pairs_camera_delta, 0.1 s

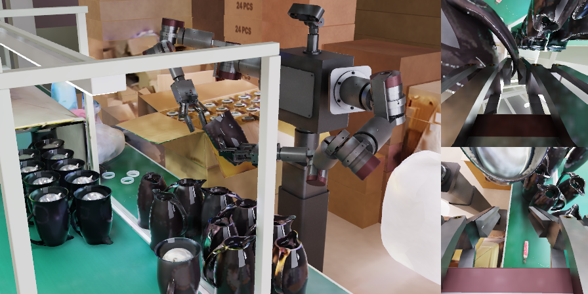R -84 -74 1989, 37 92 -15, -77 21 -60, 52. L 14 16 1818, -89 -3 45, -41 47 -78, 9. Camera 936, 0 -94 -34

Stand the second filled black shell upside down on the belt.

R: position x=-1 y=-39 z=-2 rotation rx=-2.2 ry=+8.3 rz=+1.8 grip=-7 | L: position x=-6 y=-24 z=-12 rotation rx=+15.3 ry=+1.0 rz=-2.7 grip=-9
